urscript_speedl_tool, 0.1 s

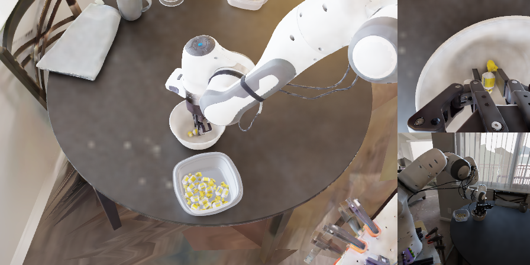R 2 1052 678, 1 100 0, 32 -1 -95, 26. Camera 1082, 0 85 53, 100 0 0

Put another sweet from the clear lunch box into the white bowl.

speedl(in_tool([0.008, 0.006, -0.024, 0.00, 0.00, 0.00]), a=5)
rq_move(178)
